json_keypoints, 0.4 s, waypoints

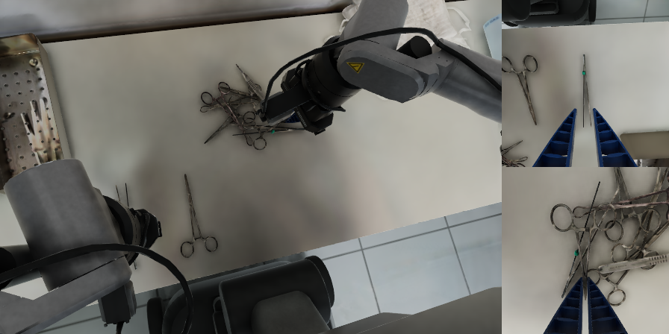R 375 -82 25, -5 15 -99, 96 27 -1, 5. L 221 260 78, 0 -2 -100, 3 100 -2, 21. Camera 191 172 703, 14 -22 -97, -23 -96 18
{"right": {"points": [380.9, -99.8, 143.8, 363.4, -85.5, 25.3, 387.4, -78.8, 25.2]}, "left": {"points": [221.4, 263.0, 197.5, 222.0, 280.9, 77.1, 220.8, 239.7, 78.0]}}

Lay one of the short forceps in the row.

{"right": {"points": [381.9, -100.3, 179.9, 367.2, -85.0, 61.3, 386.5, -79.7, 61.3]}, "left": {"points": [221.5, 262.8, 197.6, 222.1, 281.5, 77.2, 220.9, 239.1, 78.1]}}
